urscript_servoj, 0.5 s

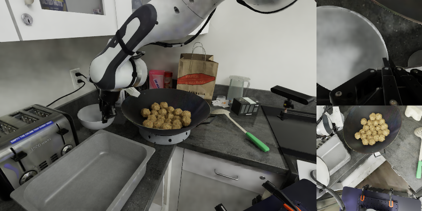R joints 10 38 16 -101 1 153 -87, 659 320 125, 18 26 -95, -94 -24 -24, 3. Camera 47 362 492, 80 -39 -46, -44 -90 1
servoj([0.1684, 0.6568, 0.2790, -1.7557, 0.0246, 2.6643, -1.5226])
rq_move(245)

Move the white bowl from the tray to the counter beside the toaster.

servoj([0.1943, 0.8860, 0.2605, -1.4740, -0.0400, 2.5591, -1.5758])
rq_move(255)
